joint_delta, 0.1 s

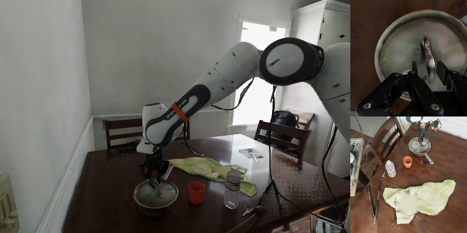R joints 5 33 4 -101 -3 135 -144, 653 94 128, 0 -2 -100, -41 -91 1, 33. Camera 175 567 572, 60 -77 -22, -78 -62 3

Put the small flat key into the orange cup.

R500496500495499501499499
